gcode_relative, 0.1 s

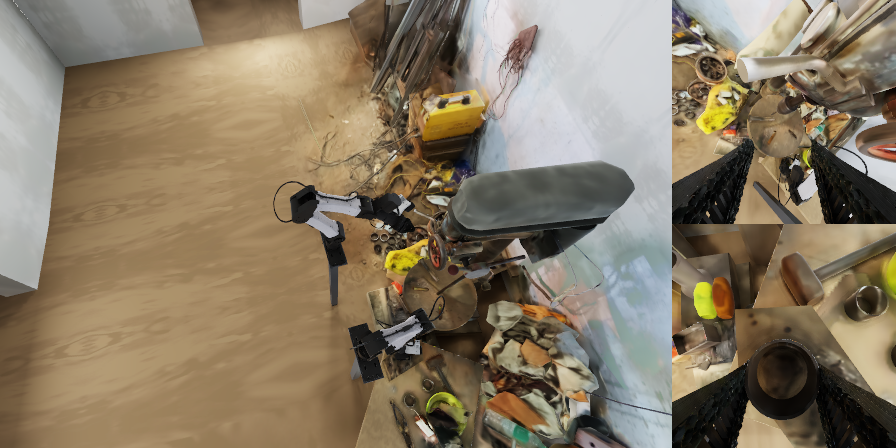R 264 -241 -188, 53 -19 -83, -34 -94 0, 61. L 314 169 382, 76 -27 -59, 13 -83 54, 60. Camera -166 -408 1599, 13 48 -87, 96 -27 0

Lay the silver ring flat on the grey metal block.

T1 G91 G1 X-0.2 Y-0.5 Z0.9 A0.0 B0.0 C0.0 S20.1
T2 G91 G1 X0.5 Y-6.7 Z5.3 A-2.4 B-2.3 C2.2 S60.6
